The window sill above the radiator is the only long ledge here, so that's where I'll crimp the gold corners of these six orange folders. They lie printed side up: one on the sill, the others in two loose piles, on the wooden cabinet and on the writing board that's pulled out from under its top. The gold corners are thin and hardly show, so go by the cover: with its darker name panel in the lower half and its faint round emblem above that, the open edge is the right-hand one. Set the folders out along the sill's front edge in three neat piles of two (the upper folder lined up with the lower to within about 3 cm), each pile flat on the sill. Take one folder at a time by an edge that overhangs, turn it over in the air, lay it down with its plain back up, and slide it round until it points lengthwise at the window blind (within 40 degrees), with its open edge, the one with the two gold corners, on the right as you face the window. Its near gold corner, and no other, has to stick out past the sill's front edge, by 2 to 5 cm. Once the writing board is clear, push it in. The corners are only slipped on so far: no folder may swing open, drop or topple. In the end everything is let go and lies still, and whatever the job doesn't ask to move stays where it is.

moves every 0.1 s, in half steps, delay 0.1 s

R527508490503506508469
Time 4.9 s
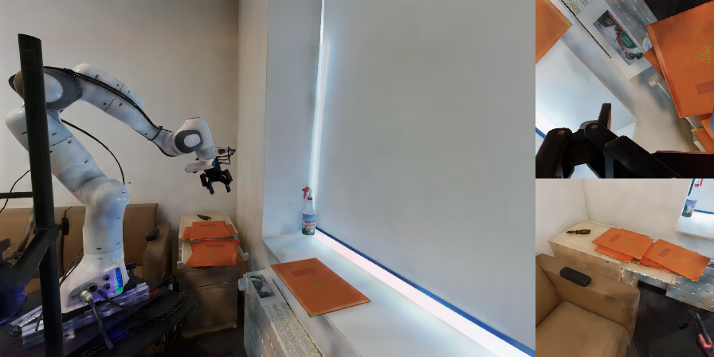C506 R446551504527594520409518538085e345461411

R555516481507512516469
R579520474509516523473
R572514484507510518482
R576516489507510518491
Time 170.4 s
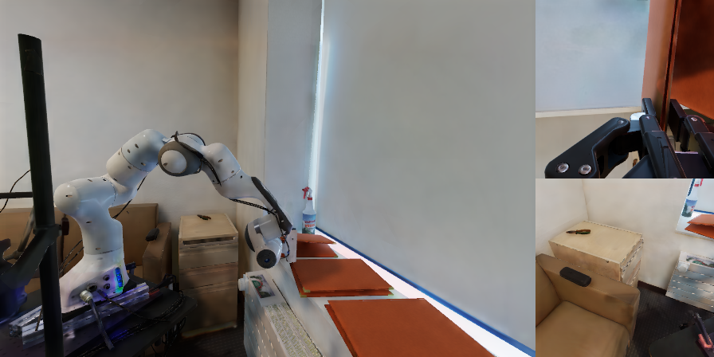C506 R513606519515518597495598482016e431502431

R507506507
R504504501
R503504497
R501502496
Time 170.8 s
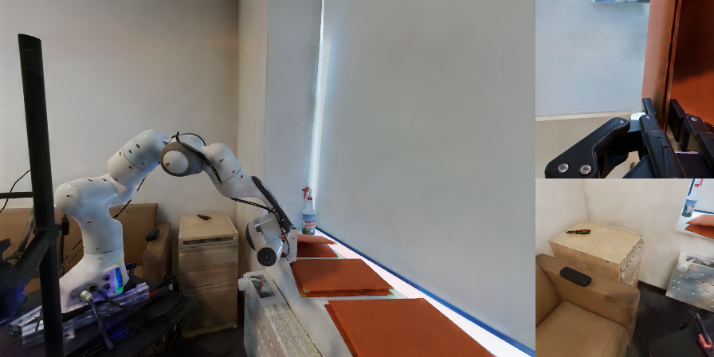C506 R514607521516520597495598481016e431503432

R500502494
R500502494
R499502496
R499502496
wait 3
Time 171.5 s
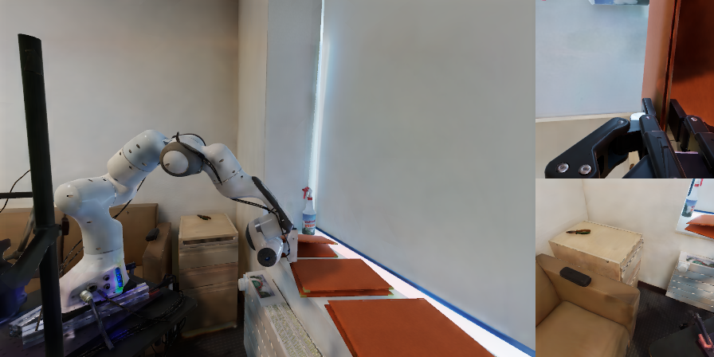C506 R514607520516520597495598481016e431503432

R496500501
R496500501
R496500501
R496500501
R496500501
R496500501
R496500501
R496500501500498500531
R496500501500498500531
R497500500500498500530
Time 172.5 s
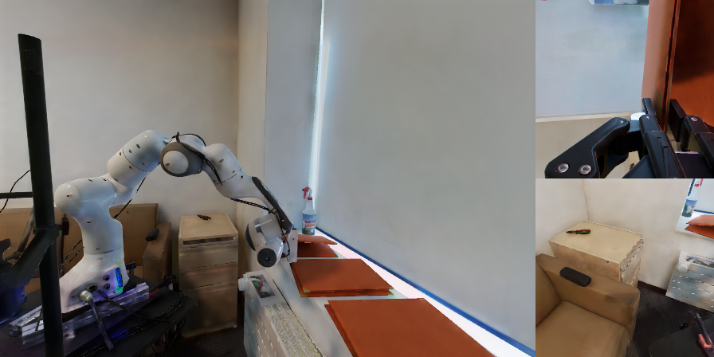C506 R514607520516520597495598481020e431503432

R497500500500500500522
R499500499500500500513
hold
hold
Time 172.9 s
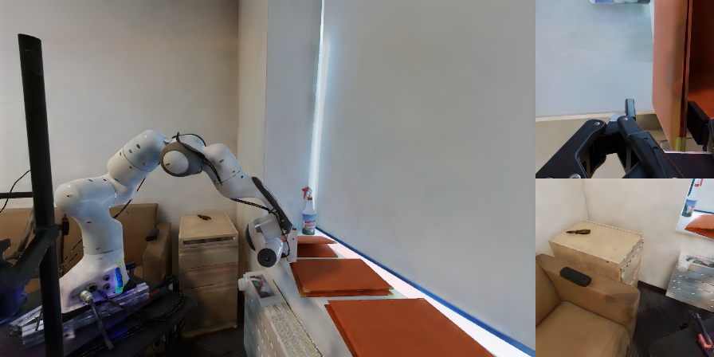C506 R514607520516520597495598481046e431503432

hold
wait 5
R500512500487500504500
R500526500473500507500
R500538503460500511500
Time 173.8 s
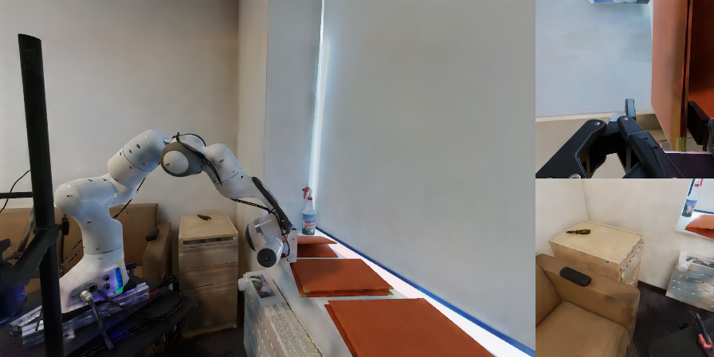C506 R514608520516521596494598480046e431503433

R500540506453498513500
R500536508451498513500
R504534507448498513500
R507528504456500510500
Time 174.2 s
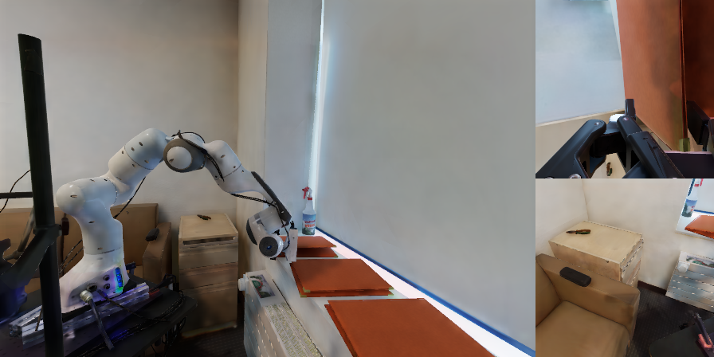C506 R513615520513541590488591461046e430500438

R510522501463502509500
R507512479476502504500
R501504456484502501500
R497500435492502500500
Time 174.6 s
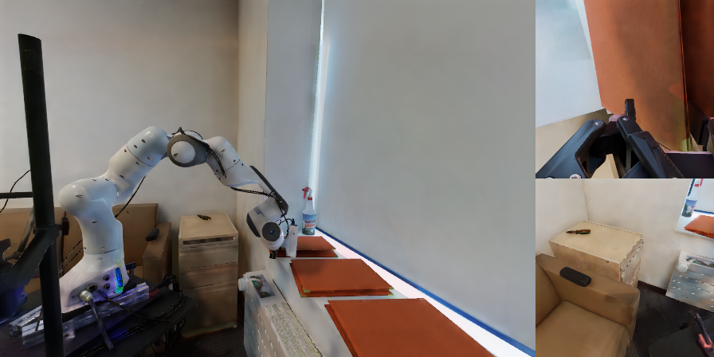C506 R512619521510555583484583447046e428498444

R489498426494502500500
R463490427
R440482429
R442482448
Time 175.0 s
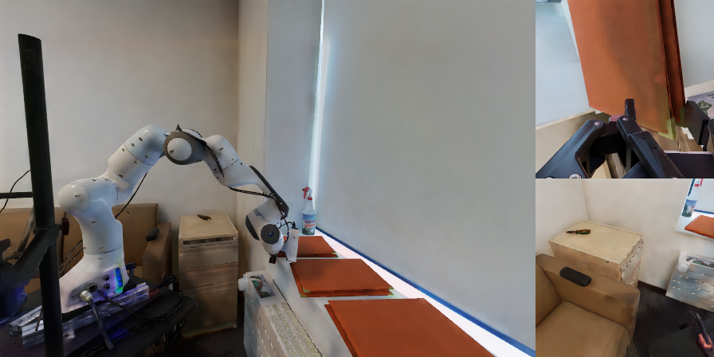C506 R511621511511557581482582445046e427496442

R433472451
R431462453
R429456452
R442458459
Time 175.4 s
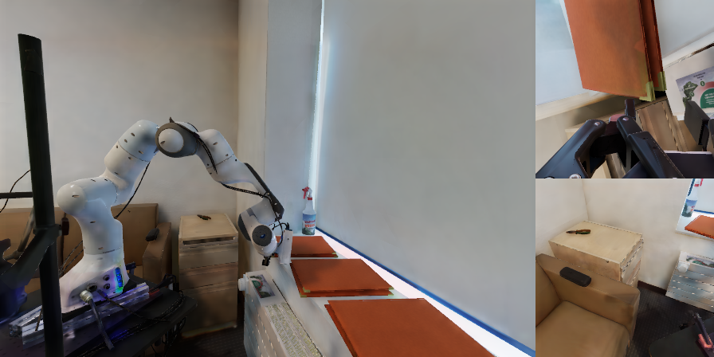C506 R503619503509558581482581444046e423490438

R436440453
R428422448
R442432459
R460448472499502493500
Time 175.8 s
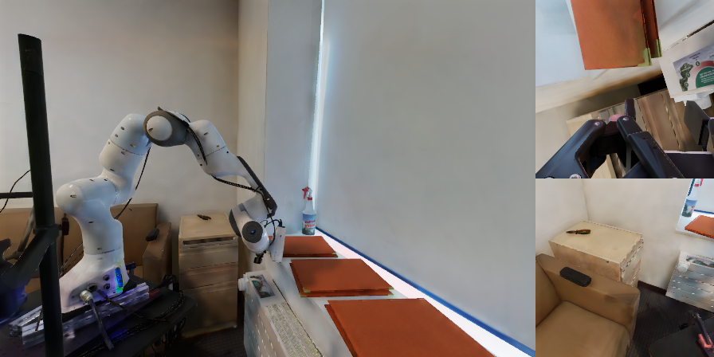C506 R494613497509557581482581445046e417482436

R477468486497500494500
R487484496
R493492499
R497496500
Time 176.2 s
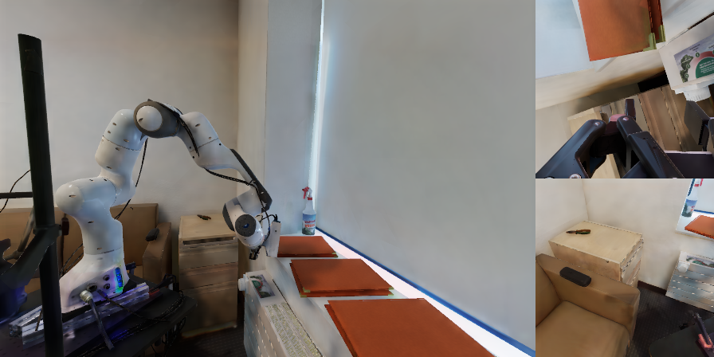C506 R490608494510558581483581444046e412477435

R500494500
R503494500
R503494500
hold
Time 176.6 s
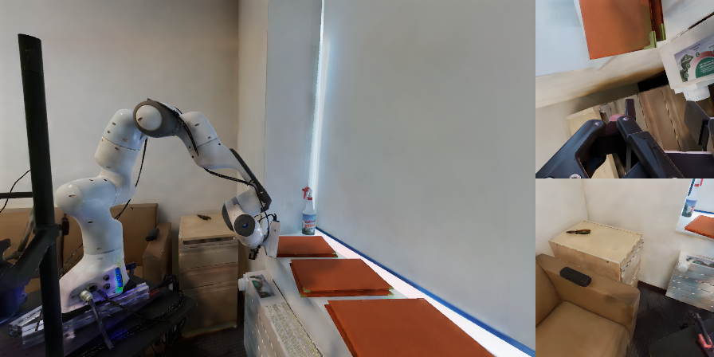C506 R490608494510558581484581444046e411477435

hold
hold
hold
hold
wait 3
